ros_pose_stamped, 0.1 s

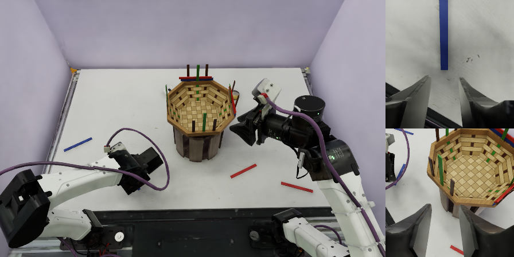R 219 -137 361, 58 77 -28, 80 -60 0, 31. L 175 180 57, 40 27 -88, 63 -78 5, 33. Camera -169 -10 927, 55 -1 -84, -1 -100 1
right_pose: {position: {x: 0.2187, y: -0.1369, z: 0.3612}, orientation: {x: -0.716, y: -0.357, z: -0.537, w: 0.268}}
right_gripper: {position: 0.0312}
left_pose: {position: {x: 0.1750, y: 0.1802, z: 0.0574}, orientation: {x: -0.911, y: -0.328, z: -0.242, w: 0.062}}
left_gripper: {position: 0.0326}

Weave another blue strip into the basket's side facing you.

right_pose: {position: {x: 0.2187, y: -0.1369, z: 0.3612}, orientation: {x: -0.716, y: -0.357, z: -0.536, w: 0.268}}
right_gripper: {position: 0.0317}
left_pose: {position: {x: 0.1722, y: 0.1781, z: 0.0344}, orientation: {x: -0.923, y: -0.319, z: -0.200, w: 0.078}}
left_gripper: {position: 0.0320}
